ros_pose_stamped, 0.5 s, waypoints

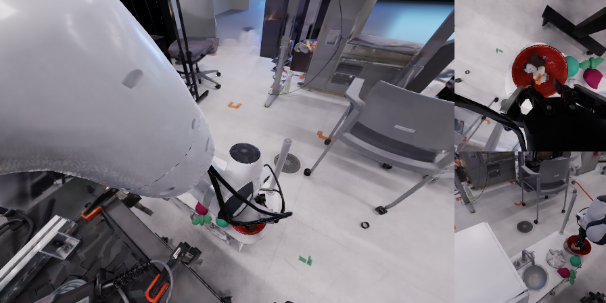R 593 -133 105, 3 -4 -100, -55 83 -5, 54. Camera 393 -235 719, 48 41 -77, 61 -79 -5
pose: {position: {x: 0.5933, y: -0.1327, z: 0.1045}, orientation: {x: -0.288, y: 0.957, z: -0.022, w: 0.007}}
gripper: {position: 0.0542}

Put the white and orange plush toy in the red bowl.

pose: {position: {x: 0.5416, y: -0.0996, z: 0.1359}, orientation: {x: 0.024, y: 0.999, z: -0.016, w: 0.024}}
gripper: {position: 0.0543}
